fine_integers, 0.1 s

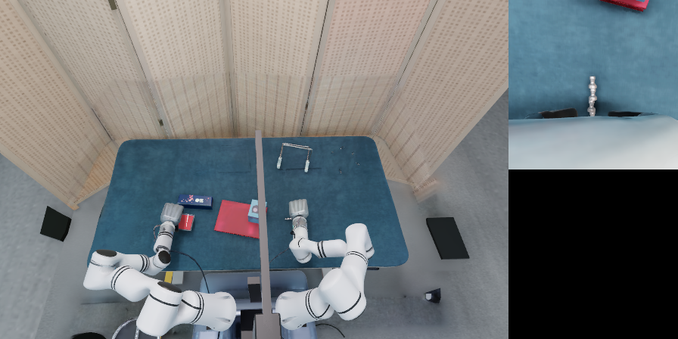R 412 -205 32, 0 18 -98, 100 3 0, 34, tips -16 94 115, -35 127 136, -34 87 88, -48 86 75, -63 84 62. L 399 324 44, -3 -17 -99, 99 -16 0, 77, tips 12 85 129, 29 150 138, 35 91 91, 42 91 65, 60 93 55. Camera -105 12 1300, 52 -3 -85, -3 -100 1
41237,-20481,3209,-20971,-21569,-1897,3448,-1588,9397,11546,-3464,12714,13628,-3399,8675,8774,-4838,8603,7523,-6332,8428,6198,39919,32410,4448,23015,19626,-2021,7653,1214,8468,12866,2872,15041,13843,3509,9078,9067,4230,9130,6532,6013,9279,5517

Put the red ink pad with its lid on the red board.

41236,-20491,3210,-20981,-21571,-1896,3217,-1622,9338,11633,-3466,12727,13631,-3399,8675,8774,-4838,8603,7523,-6330,8429,6195,40148,32409,4707,23004,19590,-1899,3165,1214,8467,12867,2876,14989,13847,3509,9078,9067,4230,9130,6531,6013,9279,5517
